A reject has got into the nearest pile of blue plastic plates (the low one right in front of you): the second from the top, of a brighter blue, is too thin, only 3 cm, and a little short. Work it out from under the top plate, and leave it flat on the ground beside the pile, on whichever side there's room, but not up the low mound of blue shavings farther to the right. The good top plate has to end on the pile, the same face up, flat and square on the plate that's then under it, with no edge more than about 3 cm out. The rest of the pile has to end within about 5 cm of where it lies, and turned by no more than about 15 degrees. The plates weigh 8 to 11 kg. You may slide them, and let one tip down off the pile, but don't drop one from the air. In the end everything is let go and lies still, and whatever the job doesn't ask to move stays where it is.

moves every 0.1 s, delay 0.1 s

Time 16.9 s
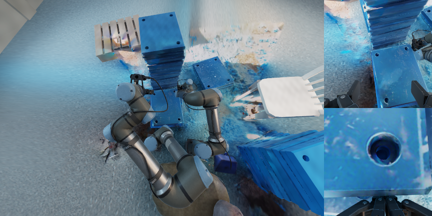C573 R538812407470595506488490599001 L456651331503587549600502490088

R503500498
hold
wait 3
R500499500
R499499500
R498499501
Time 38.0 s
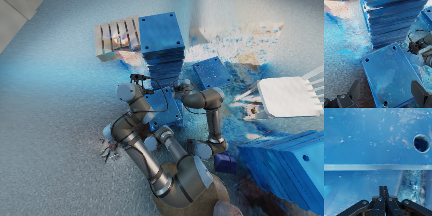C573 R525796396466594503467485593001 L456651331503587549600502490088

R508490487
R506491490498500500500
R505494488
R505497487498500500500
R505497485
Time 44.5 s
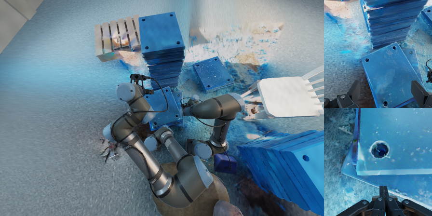C573 R548793324473593474467517593001 L456651331503587549600502490088

R500498498
R500498499499500500500
hold
hold
hold
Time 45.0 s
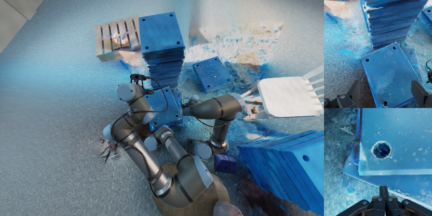C573 R548793323474592473467518593001 L456651331503587549600502490088

hold
R500502500
R500506500
R500511500
R500514499
R500515500
R500515500
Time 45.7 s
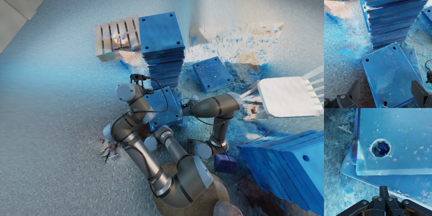C573 R548796324473593473467518593001 L456651331503587549600502490088

R499515500
R499514500
R499514500
R499514500
R499515500
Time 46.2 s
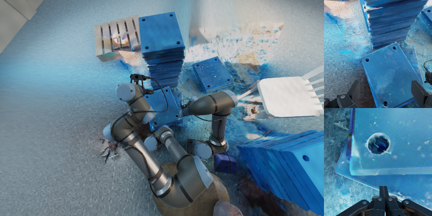C573 R547802324473593473467518593001 L456651331503587549600502490088

R499515500
R499515500
R499515499
R499514499
R498513499
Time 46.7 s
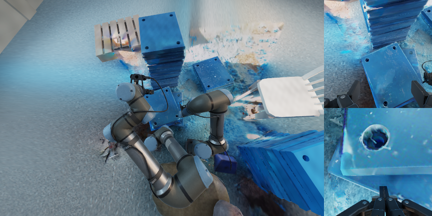C573 R547809324473593473467518593001 L456651331503587549600502490088

R497509499
R496507499
R495504498
R494503498
R494501497
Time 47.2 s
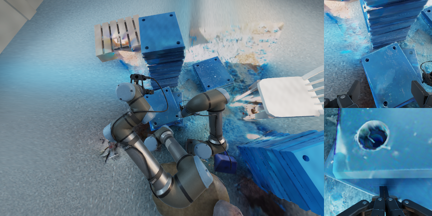C573 R546812323473593473467517593001 L456651331503587549600502490088

R496501497
R496501496500501500500
R497501496
R497501496
R497501496499501500500
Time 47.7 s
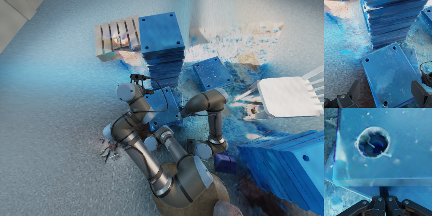C573 R544812322473593474468517593001 L456651331503587549600502490088

R496501496
R496501496
R497501496499501499500
R497501496
R497501496
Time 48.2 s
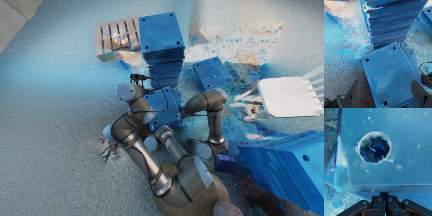C573 R542812321473592473469518593001 L456651331503587549600502490088

R497501497
R497501497500501500500
R496501496
R495500496
R495500495499501501500
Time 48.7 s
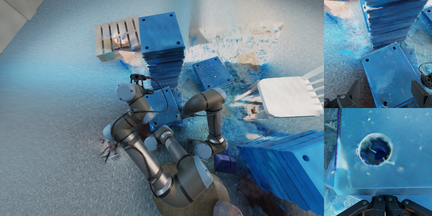C573 R542812320473593474470518594001 L456651331503587549600502490088

R494500495
R493499494
R493499495499501501500
R491500493
R492500495
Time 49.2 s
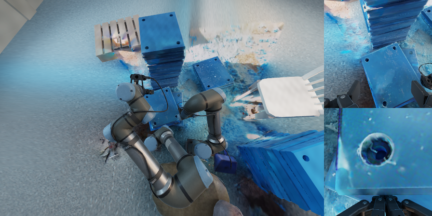C573 R541812319473593474471518594001 L456651331503587549600502490088

R489500493498502500500
R491500495
R489500493
R491499494
R488500492498501501500
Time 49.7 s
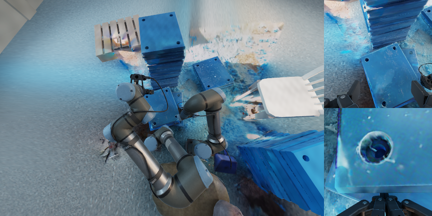C573 R540812318474593474472519594001 L456651331503587549600502490088

R500500500500500500500
R500500500
R508499504
R509501506
R507501505
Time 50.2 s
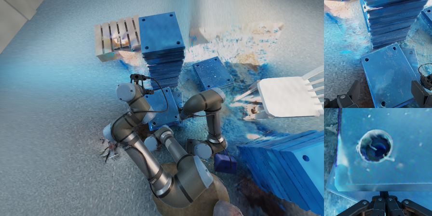C573 R541812318474593473473519594001 L456651331503587549600502490088

R502501503500499501500
R499501499499499501500
R498501499
R498501498
R498501498
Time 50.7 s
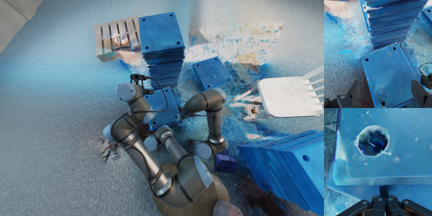C573 R541812319473592473472519594001 L456651331503587549600502490088

R497501498
R497501498499501500500
R497501497
R497501496
R497502496
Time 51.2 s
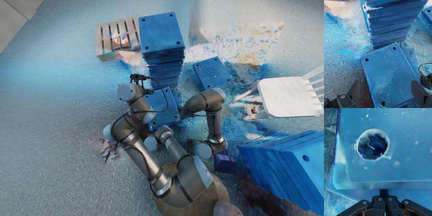C573 R540812319472592473472520594001 L456651331503587549600502490088

R497502496
R498501497499501500500
R497501496
R497501497
R497501497
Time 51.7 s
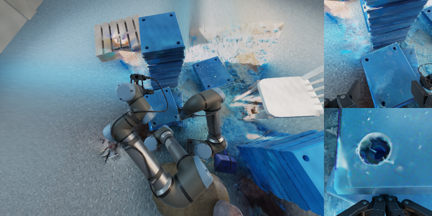C573 R539812317472592472473520594001 L456651331503587549600502490088

R496500496499501500500
R495500496
R494500495
R494499495499501501500
R492499494
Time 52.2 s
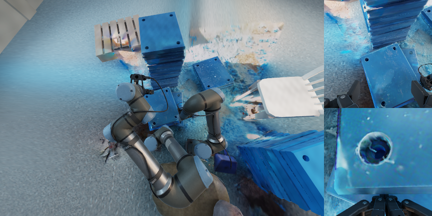C573 R539812317473592473474520594001 L456651331503587549600502490088

R493499495
R492499493499502500500
R493499495
R490499493498502501500
R492499495
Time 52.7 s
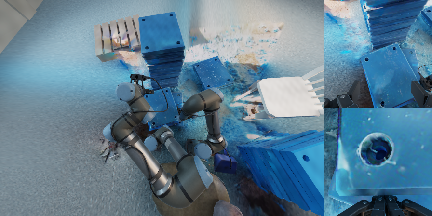C573 R538812316473592473476521595001 L456651331503587549600502490088

R489500492
R492500495
R489500492498502501500
R500500500500500500500
R500500500
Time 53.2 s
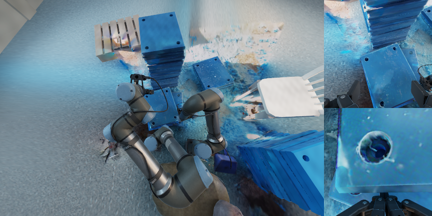C573 R537812315472592473477521595001 L456651331503587549600502490088

R509499505
R509502507
R507502505
R503502503
hold
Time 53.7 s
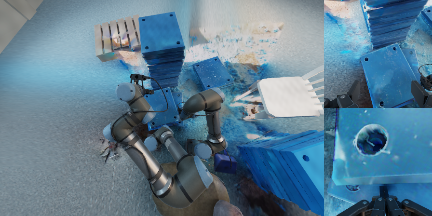C573 R539812317472592473476521595001 L456651331503587549600502490088

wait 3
R500500499
R499500499
R498500498
R498500499
R498500498
R498500498
R497500497
R497500498
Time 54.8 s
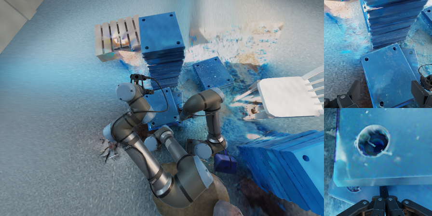C573 R539812316472592473476521595001 L456651331503587549600502490088

R497500497499501500500
R497500498
R496500497
R496501497
R497501497
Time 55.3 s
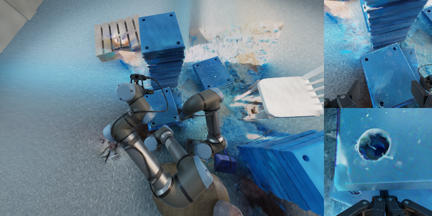C573 R538812315472592472477522595001 L456651331503587549600502490088

R497500498
R497500498
R496500498499501500500
R497500498
R497500497
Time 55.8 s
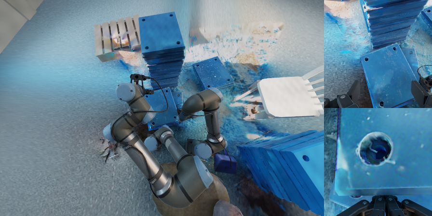C573 R537813314472592472478522595001 L456651331503587549600502490088

R496500497
R495499496
R494499496
R494498496
R492498495499501501500
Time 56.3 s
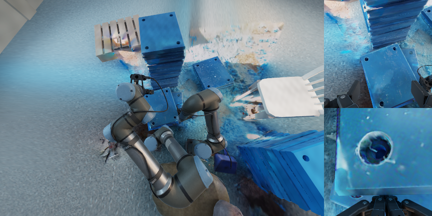C573 R536813314473592472478522595001 L456651331503587549600502490088

R492498496
R490498494
R492498496
R490498495
R492498497
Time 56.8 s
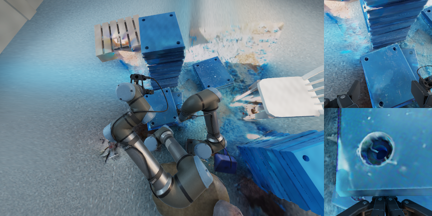C573 R536813313473592472479523595001 L456651331503587549600502490088

R489498495
R491498497499501501500
R488498496
R491498497
R487498495
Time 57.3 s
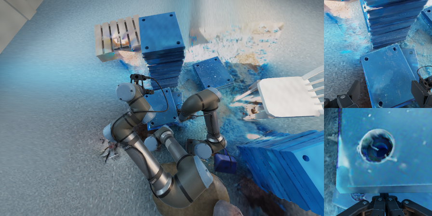C573 R535813312473592472480523595001 L456651331503587549600502490088

R492498497
R488498495
R492498497499501502500
R489498495
R492498497
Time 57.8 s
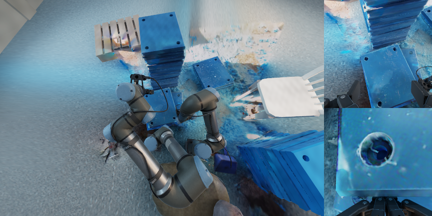C573 R534813311473592472480524595001 L456651331503587549600502490088

R488498495
R492498497499501501500
R491498496
R493498497
R492498496499501501500
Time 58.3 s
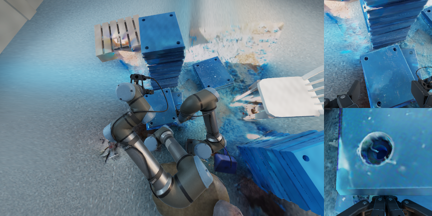C573 R532812310472592471482524595001 L456651331503587549600502490088

R493498497
R490498496499501501500
R493498497
R490498496499501501500
R492498497
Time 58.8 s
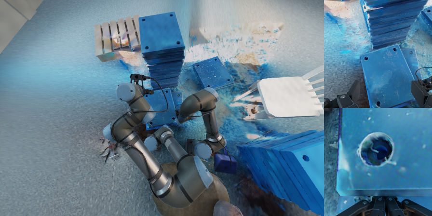C573 R532812309472592471483525595001 L456651331503587549600502490088

R489498494499502501500
R493498496
R490498494
R493498497499501502500
R490498495
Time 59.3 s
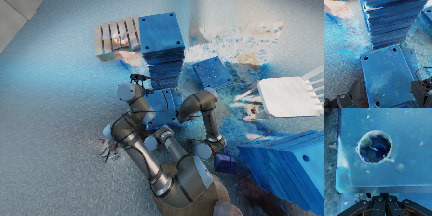C573 R530812308472591471484525595001 L456651331503587549600502490088

R492498496
R489497495
R491498496499501501500
R488497494
R493498497
